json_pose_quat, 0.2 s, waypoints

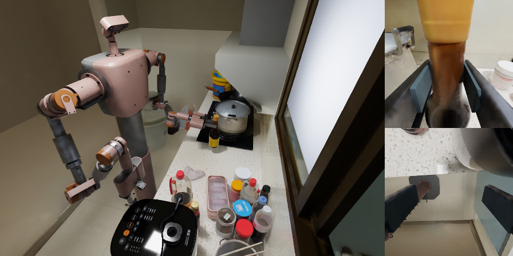R 306 -408 194, 2 2 -100, 1 -100 -2, 78. L 507 199 235, 97 16 -18, 16 -99 -1, 32. Camera 718 -812 907, -28 78 -56, 94 34 0
{"right": {"position": [0.306, -0.408, 0.194], "rotation": [0.009, -1.000, -0.005, -0.012], "gripper": 0.078}, "left": {"position": [0.507, 0.199, 0.235], "rotation": [0.057, -0.765, -0.060, -0.639], "gripper": 0.032}}

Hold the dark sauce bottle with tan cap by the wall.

{"left": {"position": [0.506, 0.189, 0.246], "rotation": [0.046, -0.763, -0.053, -0.642], "gripper": 0.000}}
